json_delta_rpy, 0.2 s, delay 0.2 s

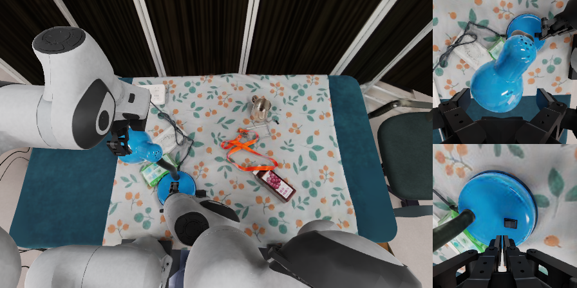R 199 168 79, 32 33 -89, -94 -1 -35, 4. L 326 248 307, -2 3 -100, -100 3 2, 85. Camera 81 9 885, 37 1 -93, 3 -100 0

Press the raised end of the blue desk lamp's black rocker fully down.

{"right": {"position": {"x": -3.1, "y": -6.0, "z": 18.3}, "rotation": {"roll": -0.2, "pitch": -0.2, "yaw": 0.0}, "grip": 0.73}}
